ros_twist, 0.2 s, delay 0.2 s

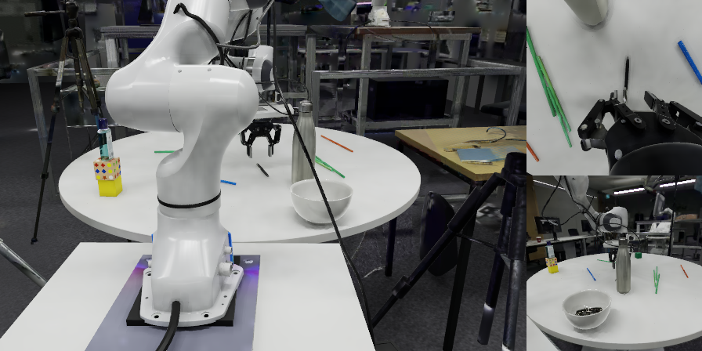R 655 -121 54, -2 0 -100, -28 96 1, 63. Camera -728 -139 478, 94 1 -34, 1 -100 0

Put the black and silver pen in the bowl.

twist: {linear: {x: 0.001, y: 0.000, z: -0.006}, angular: {x: 0.03, y: 0.00, z: 0.00}}
gripper: {position: 0.059}
